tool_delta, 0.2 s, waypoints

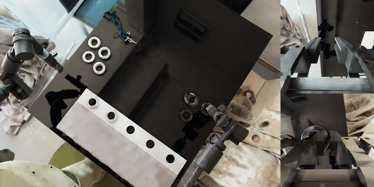R 385 1167 134, 22 95 22, 72 0 -70, 10. L -425 1089 347, 2 100 -6, 82 -4 -57, 29. Camera 1202, 0 98 19, 100 0 0

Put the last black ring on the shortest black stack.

R499500503500500499497 L500500500500500500502
